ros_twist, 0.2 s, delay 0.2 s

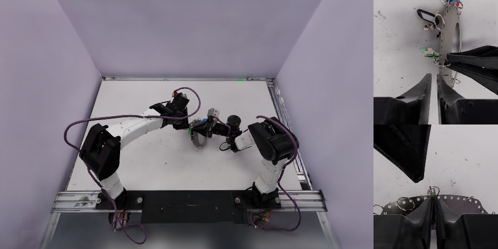R 327 -39 95, 28 96 -6, 96 -29 -4, 2. L 322 5 119, 44 -35 -83, -7 -93 36, 10. Camera -110 11 854, 52 -1 -86, -1 -100 0

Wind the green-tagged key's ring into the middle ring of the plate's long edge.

right_twist: {linear: {x: 0.000, y: 0.000, z: 0.000}, angular: {x: 0.00, y: 0.01, z: 0.00}}
right_gripper: {position: 0.000}
left_twist: {linear: {x: 0.001, y: 0.002, z: 0.001}, angular: {x: 0.00, y: 0.00, z: 0.00}}
left_gripper: {position: 0.010}
